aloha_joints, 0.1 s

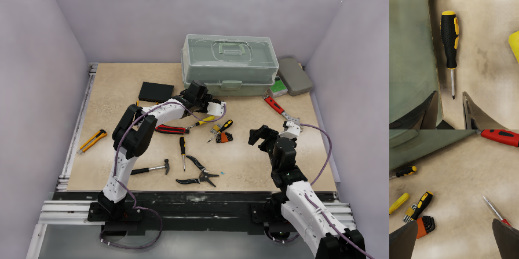R joints 14 41 11 11 12 29, 278 -265 131, 95 0 -32, -14 -90 -40, 92. L joints -36 128 92 -6 2 68, 486 -20 64, 55 -45 -70, -75 10 -65, 31. Camera -159 14 975, 48 -1 -88, 0 -100 1
[-0.634, 2.236, 1.602, -0.113, 0.041, 1.193, 0.34, 0.249, 0.707, 0.191, 0.200, 0.217, 0.506, 1.00]

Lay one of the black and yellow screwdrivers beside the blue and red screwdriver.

[-0.636, 2.240, 1.635, -0.115, 0.060, 1.199, 0.33, 0.249, 0.707, 0.191, 0.200, 0.217, 0.506, 1.00]
